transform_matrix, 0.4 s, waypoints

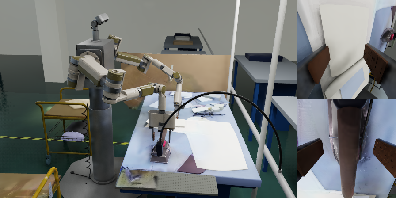R 443 -320 94, 0 0 -100, -100 9 0, 84. L 519 148 34, -6 -70 -71, -10 -70 71, 55. Camera 525 -1773 869, -10 93 -34, 99 11 0
right matrix: -0.092 -0.996 0.001 0.443 -0.996 0.092 -0.002 -0.320 0.002 -0.001 -1.000 0.094; gripper: 0.084
left matrix: 0.993 -0.096 -0.061 0.519 -0.111 -0.703 -0.703 0.148 0.025 0.705 -0.709 0.034; gripper: 0.055

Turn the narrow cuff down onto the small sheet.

right matrix: -0.093 -0.996 0.001 0.443 -0.996 0.093 -0.002 -0.320 0.002 -0.001 -1.000 0.094
left matrix: 0.929 -0.364 -0.060 0.521 -0.299 -0.647 -0.701 0.147 0.217 0.669 -0.711 0.040; gripper: 0.056
